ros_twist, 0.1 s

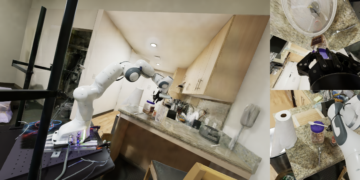R 725 -77 194, 23 40 -89, -90 43 -5, 31. Camera -208 -668 344, 68 73 -8, 71 -63 30

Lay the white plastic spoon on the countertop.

twist: {linear: {x: 0.065, y: -0.002, z: 0.020}, angular: {x: 0.03, y: -0.06, z: 0.36}}
gripper: {position: 0.031}
